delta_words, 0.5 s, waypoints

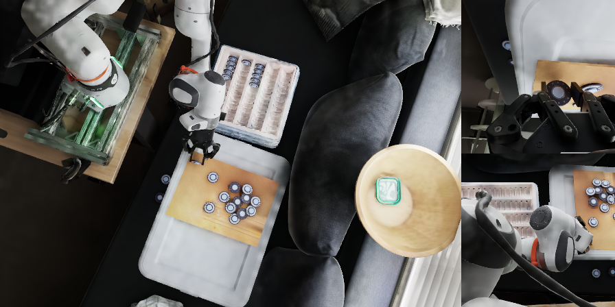R -122 1348 274, -20 76 -61, 96 4 -27, 41. Camera 1200, 0 98 22, 100 0 0

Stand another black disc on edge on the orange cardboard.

R right 3 down 9 near 2 tipaway 0 close 34
